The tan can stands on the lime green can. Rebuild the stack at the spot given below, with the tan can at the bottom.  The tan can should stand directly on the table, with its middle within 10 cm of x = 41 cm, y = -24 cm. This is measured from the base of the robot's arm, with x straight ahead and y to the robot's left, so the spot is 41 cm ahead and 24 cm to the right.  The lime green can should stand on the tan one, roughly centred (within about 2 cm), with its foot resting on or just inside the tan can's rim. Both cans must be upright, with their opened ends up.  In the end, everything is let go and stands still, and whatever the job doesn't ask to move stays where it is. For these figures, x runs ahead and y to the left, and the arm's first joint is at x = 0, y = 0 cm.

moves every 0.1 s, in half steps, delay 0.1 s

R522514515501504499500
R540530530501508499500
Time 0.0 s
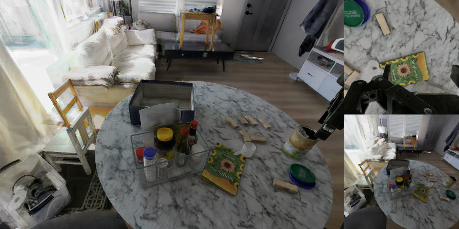C538 R594570323490599493431488428087e659475226

R560544547501514496500
R575552558503518494500
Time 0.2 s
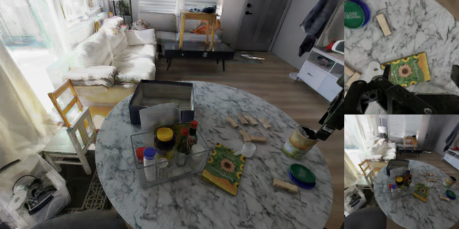C538 R596571325490599493430488430087e659475227

R579556562504520493500
R559542548504514493500
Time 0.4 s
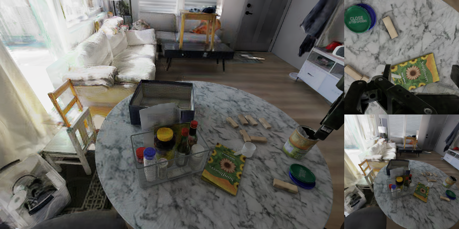C538 R601575328490599493426488434087e658474228

R557540547504516493500
R560540550505518491500
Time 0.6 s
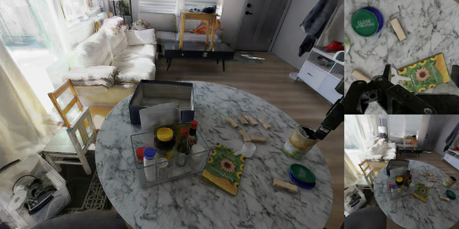C538 R606578332491599493423489437087e656474230

R570546557505522491500
R557538544505520491500
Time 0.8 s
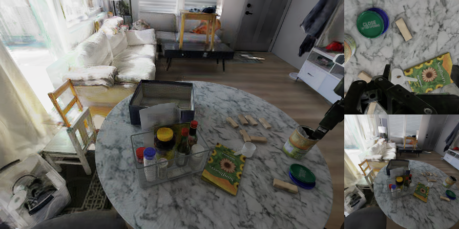C538 R611582336492600495419491442087e654473233

R559540546505522491500
R560542550505524491500
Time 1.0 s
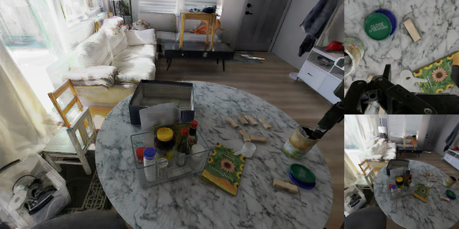C538 R614584338493600495417491445087e653472235

R569548555505526491500
R557538544504520490500
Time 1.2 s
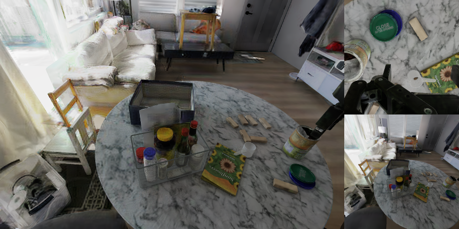C538 R617587341494600497414493449087e652472237

R560540547504520490500
R563540553504522490500
